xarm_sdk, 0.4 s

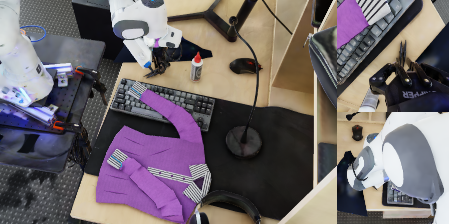R 439 169 20, 4 3 -100, -65 76 0, 32. Camera 608 -701 1120, -8 52 -85, 99 16 1
arm.set_servo_cartesian([439.1, 168.8, 20.2, -179.8, 3.1, -139.8])
arm.set_gripper_position(308)

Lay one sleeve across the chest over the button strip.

arm.set_servo_cartesian([429.9, 131.2, 105.4, -179.9, -0.2, -148.6])
arm.set_gripper_position(384)
